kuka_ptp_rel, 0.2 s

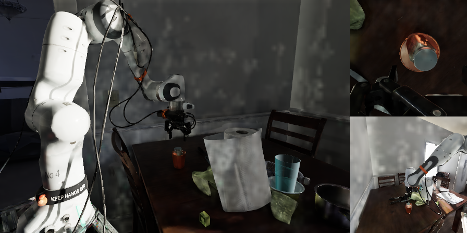R joints 6 15 0 -124 1 141 -8, 562 61 157, 0 0 -100, -25 97 0, 88. Camera -129 -614 497, 69 69 -21, 70 -71 -2

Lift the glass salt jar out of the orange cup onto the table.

GRIP(88.2)
